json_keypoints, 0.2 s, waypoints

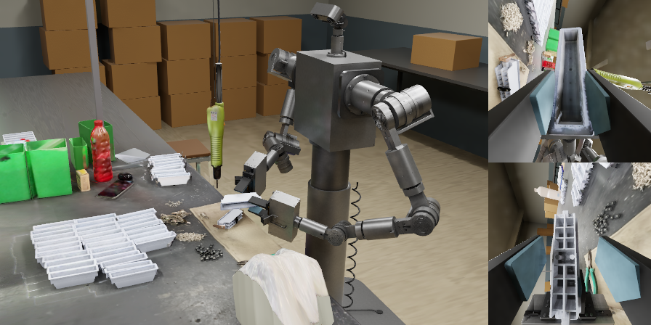R 392 116 151, 73 62 -28, -10 -30 -95, 52. L 365 173 139, 65 -74 16, 10 29 95, 28. Camera 942 1678 871, -32 -88 -34, -94 34 0
{"right": {"points": [303.8, 41.7, 183.9, 395.5, 127.1, 184.9, 388.0, 105.7, 116.7]}, "left": {"points": [286.5, 261.5, 119.7, 367.2, 179.7, 161.8, 362.4, 165.6, 116.1]}}

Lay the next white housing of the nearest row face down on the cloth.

{"right": {"points": [312.6, 52.1, 183.8, 404.2, 137.5, 185.9, 397.9, 115.9, 118.0]}, "left": {"points": [286.4, 261.4, 119.7, 366.9, 178.9, 159.5, 362.7, 166.2, 118.6]}}
